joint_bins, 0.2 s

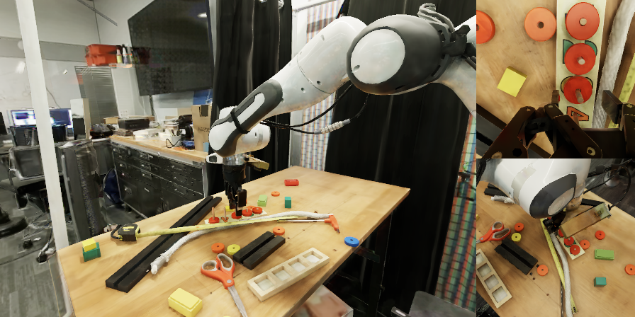R joints 3 35 -6 -90 5 125 -75, 696 -23 40, 0 0 -100, -94 34 0, 51. Camera 130 478 406, 71 -66 -24, -69 -73 -4

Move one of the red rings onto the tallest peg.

127 130 129 128 128 129 128 158
